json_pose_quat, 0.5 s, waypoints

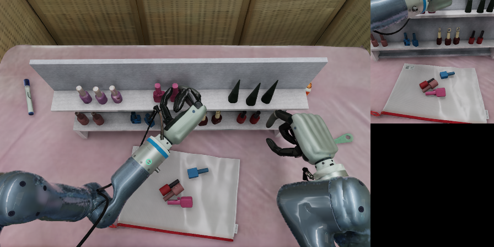R 435 -219 251, 15 88 -45, 95 0 32, 25, tips -27 96 111, -47 122 134, -43 80 86, -55 81 70, -70 83 57. L 533 3 289, 92 30 -26, 32 -95 2, 11, tips 4 96 113, 22 113 137, 25 80 89, 38 82 73, 54 83 61. Camera 222 -27 857, 36 1 -93, 2 -100 0
{"right": {"position": [0.435, -0.219, 0.251], "rotation": [0.260, -0.541, -0.658, -0.455], "gripper": 0.025, "thumb": [-0.027, 0.096, 0.111], "index": [-0.047, 0.122, 0.134], "middle": [-0.043, 0.080, 0.086], "ring": [-0.055, 0.081, 0.070], "little": [-0.070, 0.083, 0.057]}, "left": {"position": [0.533, 0.003, 0.289], "rotation": [0.091, -0.781, -0.131, -0.603], "gripper": 0.011, "thumb": [0.004, 0.096, 0.113], "index": [0.022, 0.113, 0.137], "middle": [0.025, 0.080, 0.089], "ring": [0.038, 0.082, 0.073], "little": [0.054, 0.083, 0.061]}}

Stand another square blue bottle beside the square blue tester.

{"right": {"position": [0.390, -0.175, 0.187], "rotation": [0.259, -0.557, -0.684, -0.395], "gripper": 0.045, "thumb": [-0.029, 0.093, 0.116], "index": [-0.047, 0.128, 0.135]}, "left": {"position": [0.526, 0.001, 0.293], "rotation": [0.089, -0.782, -0.130, -0.602], "gripper": 0.030, "thumb": [0.005, 0.095, 0.115], "index": [0.022, 0.118, 0.139]}}
